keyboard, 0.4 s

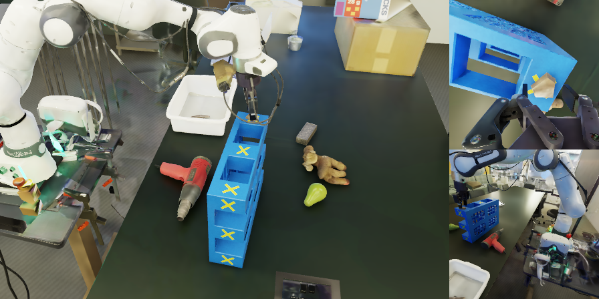R 90 737 1085, 12 99 2, -10 0 100, 55. Camera 1062, 0 64 77, 100 0 0

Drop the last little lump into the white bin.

> d1 f8 x1
